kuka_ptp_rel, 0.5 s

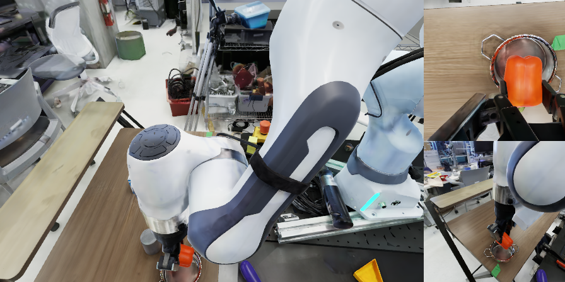R joints 54 25 -24 -130 20 153 13, 471 250 70, 1 0 -100, -2 100 0, 42. Camera 361 471 626, 10 -73 -67, -99 -13 0

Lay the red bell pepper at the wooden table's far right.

PTP_REL {A1 -0.05, A2 -0.17, A3 0.05, A4 -0.06, A5 -0.11, A6 -0.07, A7 0.05}
GRIP(1.6)
